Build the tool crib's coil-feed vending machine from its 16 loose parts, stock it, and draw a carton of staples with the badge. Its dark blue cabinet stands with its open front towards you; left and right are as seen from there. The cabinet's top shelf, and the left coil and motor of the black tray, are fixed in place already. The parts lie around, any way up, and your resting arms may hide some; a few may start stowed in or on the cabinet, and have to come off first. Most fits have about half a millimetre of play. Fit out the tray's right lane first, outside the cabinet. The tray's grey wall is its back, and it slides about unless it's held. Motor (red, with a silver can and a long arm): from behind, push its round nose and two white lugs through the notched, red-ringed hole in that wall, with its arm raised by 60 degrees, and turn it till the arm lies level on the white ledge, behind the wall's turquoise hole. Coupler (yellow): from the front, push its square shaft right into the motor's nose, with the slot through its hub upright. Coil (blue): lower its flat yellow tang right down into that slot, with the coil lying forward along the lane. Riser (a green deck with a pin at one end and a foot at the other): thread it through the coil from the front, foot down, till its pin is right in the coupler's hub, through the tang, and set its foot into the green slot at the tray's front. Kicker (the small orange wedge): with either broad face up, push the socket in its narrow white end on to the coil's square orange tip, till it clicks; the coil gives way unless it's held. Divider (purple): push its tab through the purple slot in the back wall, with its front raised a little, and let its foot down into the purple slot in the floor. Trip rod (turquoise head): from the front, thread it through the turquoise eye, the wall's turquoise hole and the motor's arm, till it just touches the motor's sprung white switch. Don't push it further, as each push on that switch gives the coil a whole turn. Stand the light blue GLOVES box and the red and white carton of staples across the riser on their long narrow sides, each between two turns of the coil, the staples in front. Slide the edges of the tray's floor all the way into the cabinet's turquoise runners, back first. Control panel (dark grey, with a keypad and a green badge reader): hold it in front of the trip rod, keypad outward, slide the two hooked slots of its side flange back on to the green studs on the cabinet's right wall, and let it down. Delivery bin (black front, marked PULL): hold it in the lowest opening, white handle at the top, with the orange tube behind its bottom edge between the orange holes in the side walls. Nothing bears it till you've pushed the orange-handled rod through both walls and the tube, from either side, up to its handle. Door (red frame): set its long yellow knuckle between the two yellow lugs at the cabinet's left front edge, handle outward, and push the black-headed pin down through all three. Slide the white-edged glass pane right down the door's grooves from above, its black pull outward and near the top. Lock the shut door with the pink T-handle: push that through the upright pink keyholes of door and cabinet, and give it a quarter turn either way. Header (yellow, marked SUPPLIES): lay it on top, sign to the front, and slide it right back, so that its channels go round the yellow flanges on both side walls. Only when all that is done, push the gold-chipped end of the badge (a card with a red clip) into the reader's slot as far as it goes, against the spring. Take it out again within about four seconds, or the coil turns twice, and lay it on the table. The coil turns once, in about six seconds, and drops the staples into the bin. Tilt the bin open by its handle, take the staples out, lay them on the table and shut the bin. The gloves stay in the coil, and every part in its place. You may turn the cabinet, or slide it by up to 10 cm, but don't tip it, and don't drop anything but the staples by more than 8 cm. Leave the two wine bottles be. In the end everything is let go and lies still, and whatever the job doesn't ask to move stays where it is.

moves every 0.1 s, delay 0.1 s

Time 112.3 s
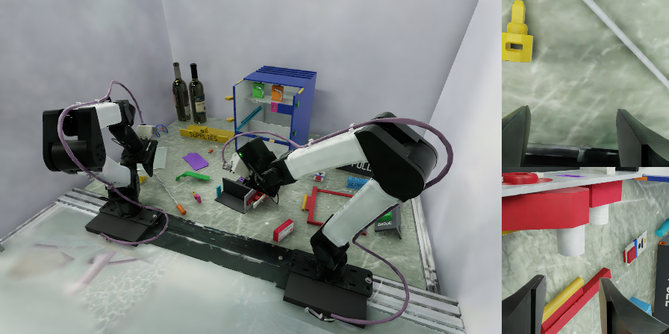C536 R518640420498560580539427556031 L407648443514593533598492481054

L486509506507513503500
L489509505506512502500
L487509504506509502500
L488509504505508501500
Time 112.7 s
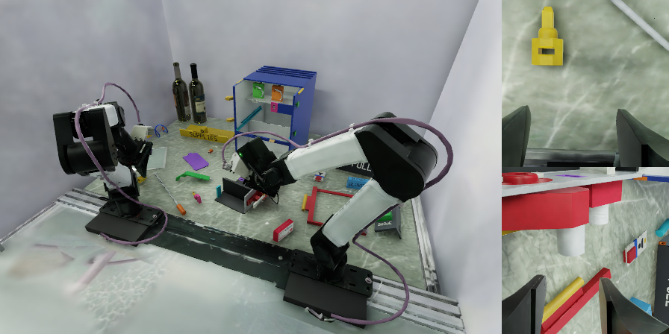C536 R518640420498560580539427556031 L402648444515592537595496470054

L490509504505508501500
L491509504505507501500
L492509504504507501500
L493509504504506500500
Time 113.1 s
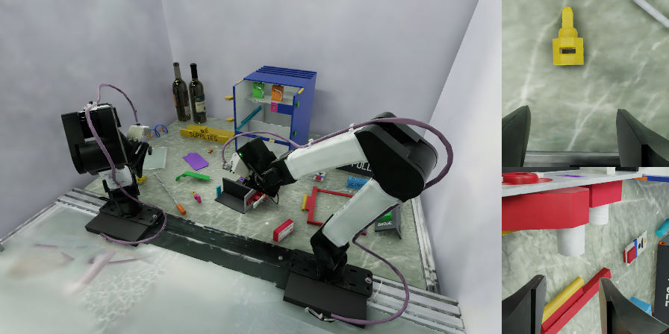C536 R518640420498560580539427556031 L399648444516590541593500464054

L495509503503504500500
L498509503502503499500
L500509502
L500509501
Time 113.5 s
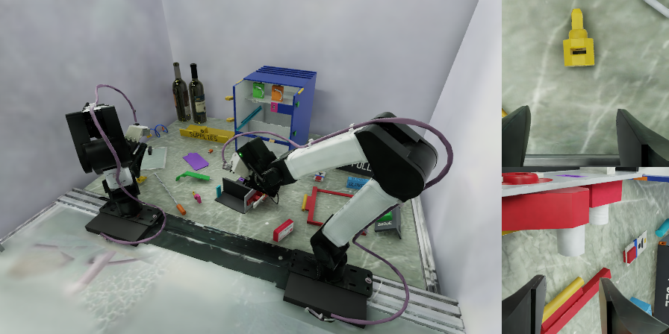C536 R518640420498560580539427556031 L397648445516589543592502460054

L500509501
L500509501
L500508501
L500505501
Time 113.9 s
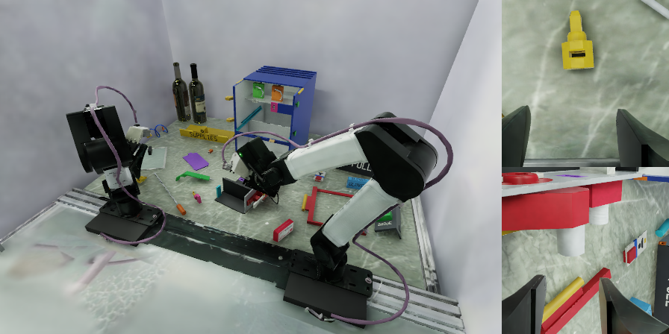C536 R518640420498560580539427556031 L398649445517589543591502460054

L499502501
hold
hold
hold
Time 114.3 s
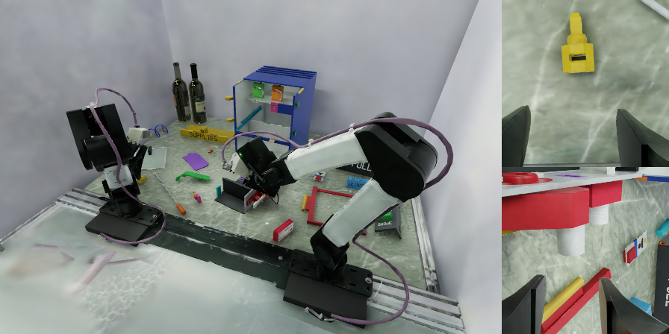C536 R518640420498560580539427556031 L397650445518589543592501460054

hold
L504506506498496500500
L507510511497493500500
L508513514496491501500
L503510511496491502500
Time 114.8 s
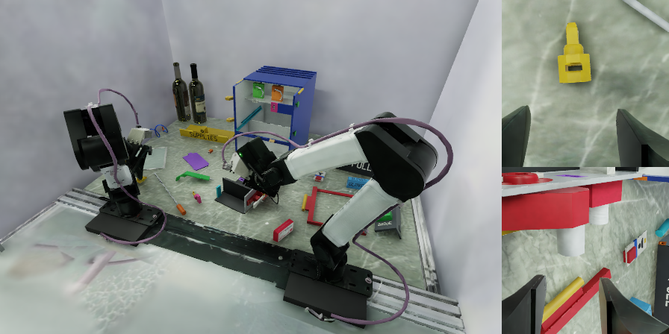C536 R518640420498560580539427556031 L399652447519589542592500460054

L498509510498491502500
L495508509500492503500
L496509508500494503500
L497507506500496503500
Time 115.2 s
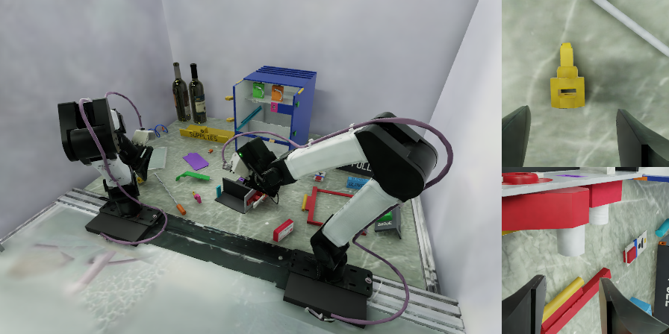C536 R518640420498560580539427556031 L401655449517590540594498465054

L497506506500497503500
L497506506500497502500
L498508506500498502500
L498508506500498502500
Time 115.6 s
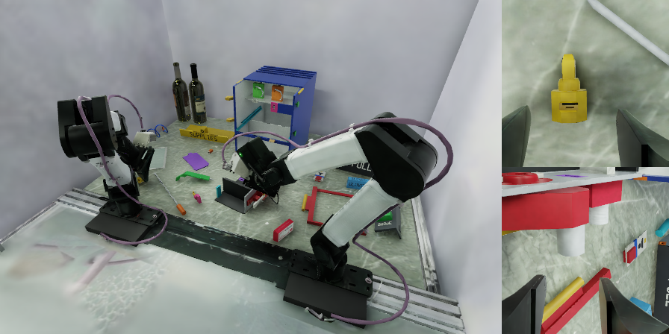C536 R518640420498560580539427556031 L401658450516590541594498466054

L498505505500498503500
L498502504500498503500
L497500503500498503500
L497500502500497502500
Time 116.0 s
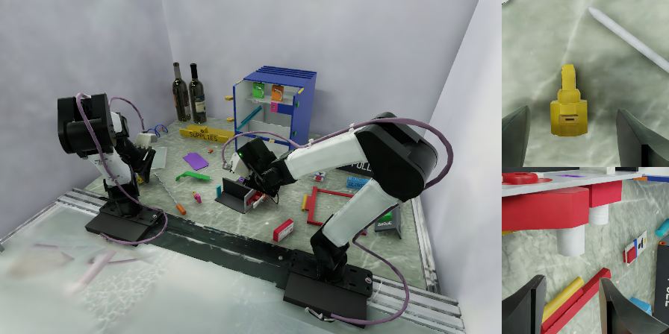C536 R518640420497560580539427556031 L401659451516590541594498466054

L497501501499498502500
L498501500
hold
hold
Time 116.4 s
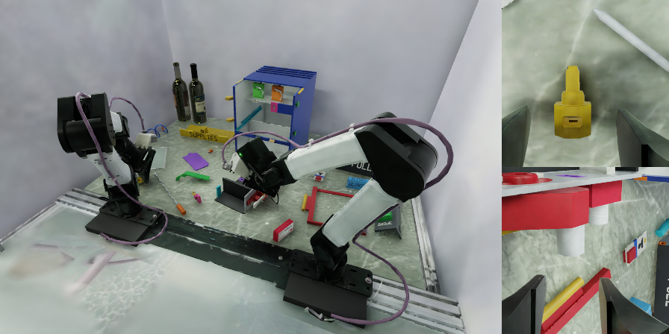C536 R518640420497560580539427556031 L400659451515590541594500467054

hold
hold
L500499501501500500460
L500499501501500500460
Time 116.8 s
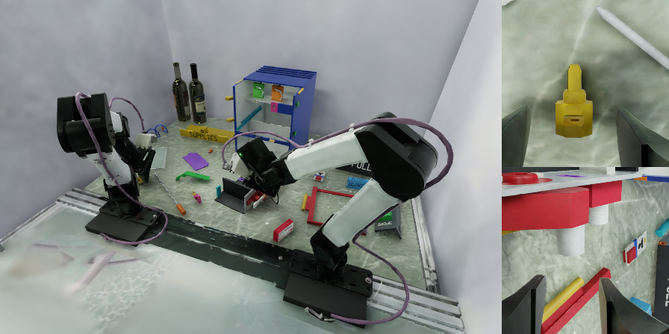C536 R518640420497560580539427556031 L400660451514591540595500468048

L500499501501500500460
L500499501501500500479
L500499501501500500479
L500499501501500500479
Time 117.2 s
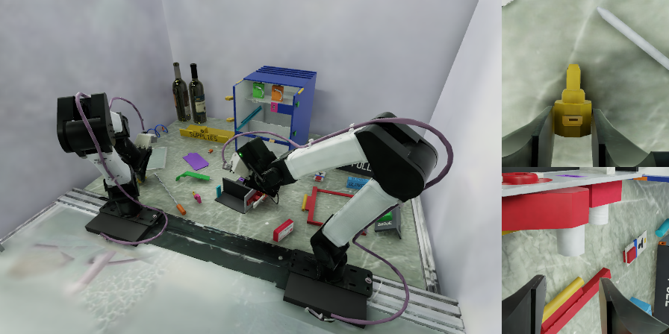C536 R518640420497560580539427556031 L400659451514590540595500468021

hold
hold
hold
hold
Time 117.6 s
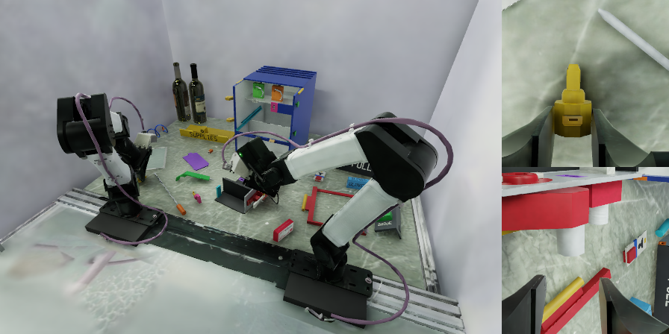C536 R518640420497560580539427556031 L400659452513590541595501468021

R496501498497495494500 L501488499
R492502497494490488500 L501475500
R488503495491485482506 L512474507500509498490
R485503496490483480506 L523476516501517497490
R484503495489482479500 L535486518500524495490
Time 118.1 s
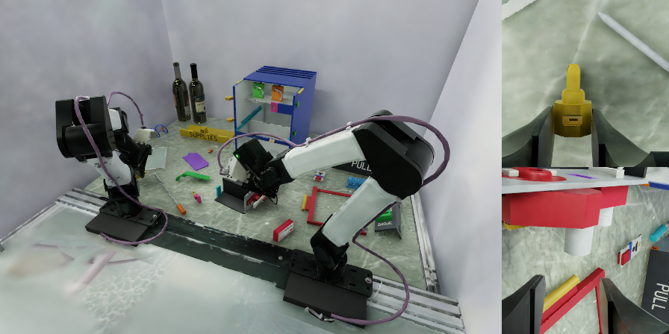C536 R516640419498563577526426562034 L401654453514589543594502465021

R485504494488481479500 L540491517499527494490
R486504493487481478500 L541490518501528494490
R486505493487481478500 L542487521504528494490
R486505492486481478500 L544487521505529494490
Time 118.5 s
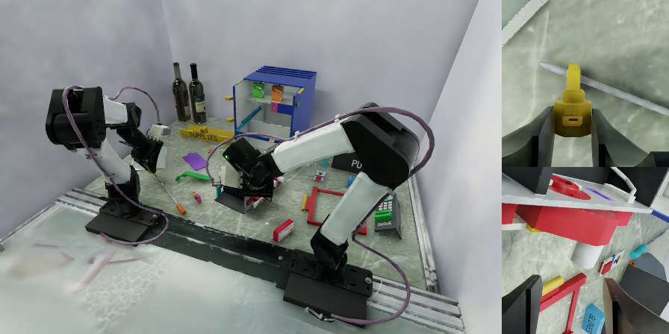C536 R512641417498571571501429571036 L412653457528589535582496443021

R487506492486481477500 L546487521506529493490
R488506492486482477500 L549487520506529493490
R488506491486482477500 L550488518506529492490
R493505493489487483500 L537489515506521493490
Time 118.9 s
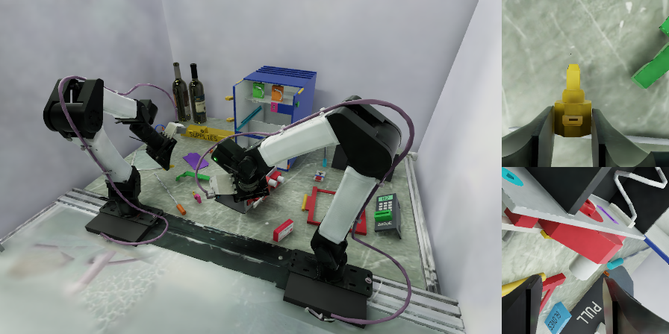C536 R507641416502578563475439575036 L425652460541587527563494423021

R494505492489487483500 L537489512506520493490
R494505492489486482500 L540489510505521493490
R493504494490488485500 L536489510505519494490
R492505493489487484500 L541490508504521493490
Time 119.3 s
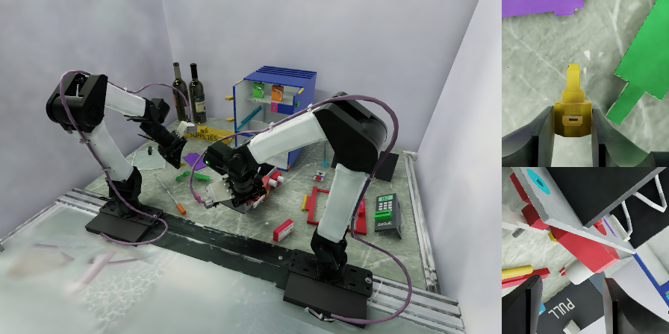C536 R505642414507582558456451575036 L436651462550584520546493412021

R493505493489487483500 L542491505504522492490
R494504493490488485500 L537491505504519493490
R493505492489487484500 L542492501504521492490
R495505492488487482500 L544491499504521491490
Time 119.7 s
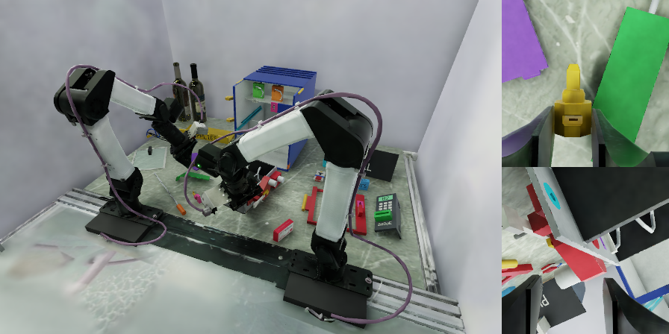C536 R502643413511584553442462572036 L446651461556582511529492405021

R495504493490489484500 L540491500504519492490
R494505492489488483500 L544492497503521491490
R496505491488487482500 L544492495503521491490
R496504492489488483500 L541492495503519492490
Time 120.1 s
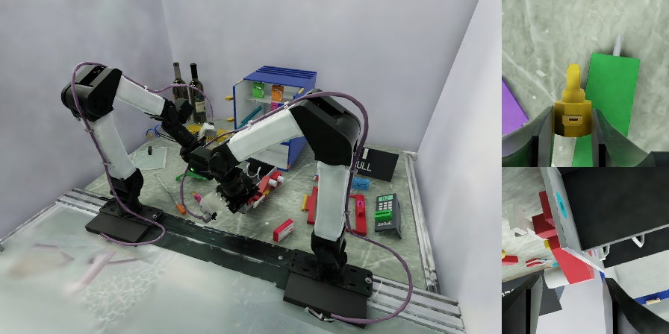C536 R499643412517585549430475567036 L456651459561579501512493401021

R496505492489488482500 L543492491503521491490
R497505491488487481500 L544493489502521491490
R498504491489488482500 L541493490502519491490
R501504493491492486500 L543494485501520491490
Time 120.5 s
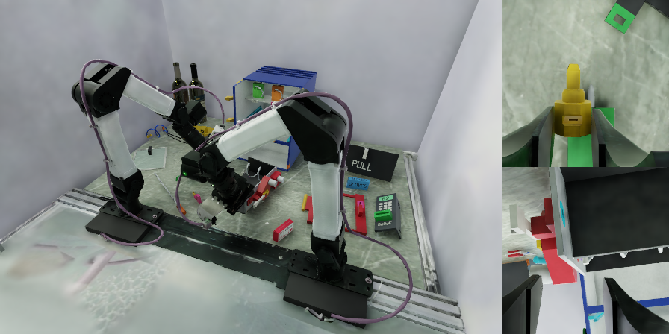C536 R496644411523586546421489560036 L467652455563577490493493400021

R505503493493495490500 L542494482501521490490
R506502495494498493500 L540493484501520490490
R505502496495499495500 L541494480501521490490
R504502496496499495500 L540494479500520490490
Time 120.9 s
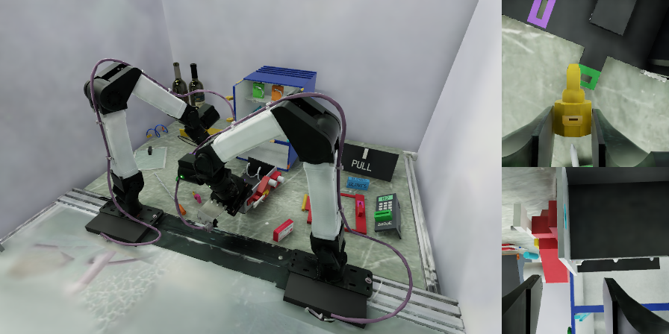C536 R496644411526586545417496556036 L477653449564574478475494403021

R503502496496499496500 L539494478500519490490
R503503497496500496500 L530494485500514491490
R503502497497500497500 L525493487500512492490
R502502498 L522493489500511493490
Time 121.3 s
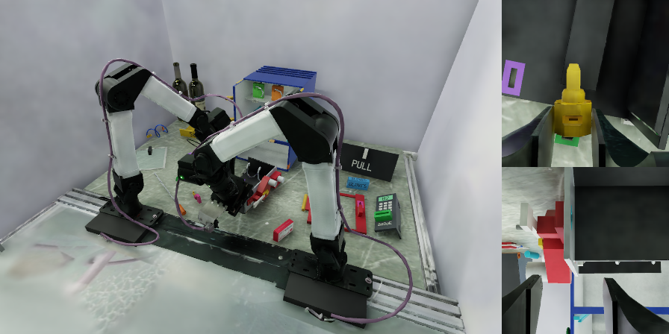C536 R496644410528586542417499555036 L485653442564571469460495408022

L523494488499512493490
L521494488499511493490
L518495490499509494490
L516494491499508494490
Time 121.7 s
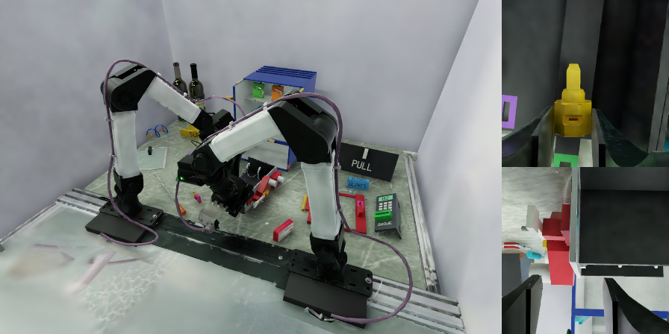C536 R497644410529586541417501555036 L489654439563569464453496412022

L516493492499508494490
L516494492499508494490
L516494493499508494490
L515494493499507495490
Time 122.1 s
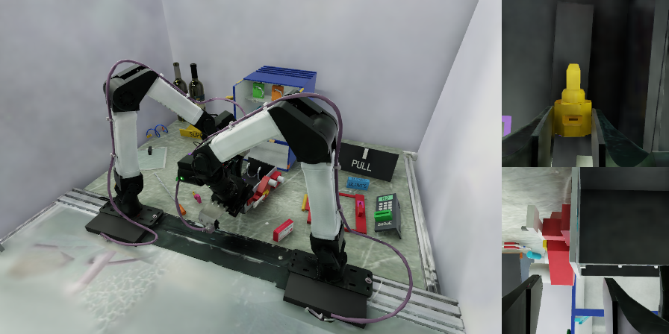C536 R497644410529586541417501555036 L491654437562568461449497414022

L513493496499505495490
L511493498499504495490
L509493499499504496490
L509493499499504496490
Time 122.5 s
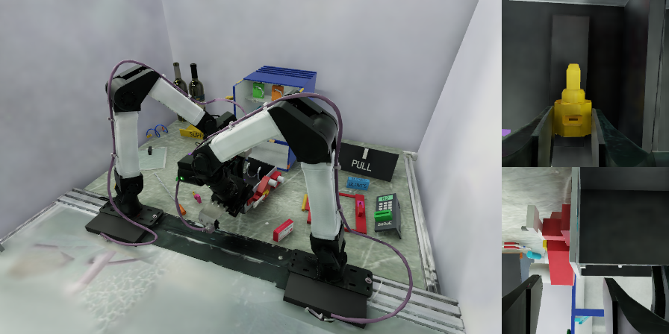C536 R497644410529586541417501555036 L493654436562567459447498415022

L508493499499504496490
L506495498498503497490
L502497497
L500500497
